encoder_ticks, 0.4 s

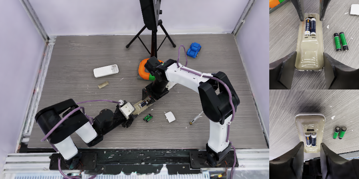R joints 36 110 79 -52 -10 89, 268 -27 60, -1 22 -98, -79 -60 -12, 31. L joints -51 97 8 73 -1 9, 221 41 45, 61 -74 -26, -79 -60 -14, 49. Camera -177 12 958, 49 2 -87, -1 -100 -3
2459,3303,2946,1459,1931,3057,31,1469,3146,2144,2880,2040,2145,49

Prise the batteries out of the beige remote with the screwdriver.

2460,3322,2933,1496,1914,3056,32,1469,3146,2144,2880,2040,2145,30
